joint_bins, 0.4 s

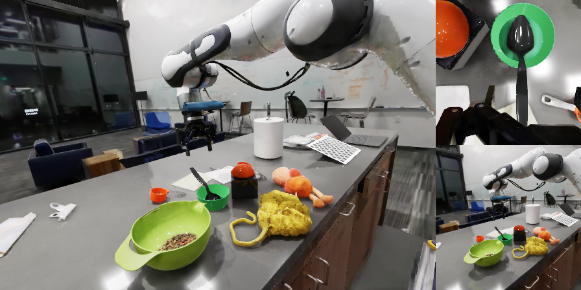R joints -5 38 7 -66 -1 92 9, 678 17 171, -23 5 -97, 14 99 1, 88. Camera 106 410 382, 74 -62 -26, -66 -75 -6

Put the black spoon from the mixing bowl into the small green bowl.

done
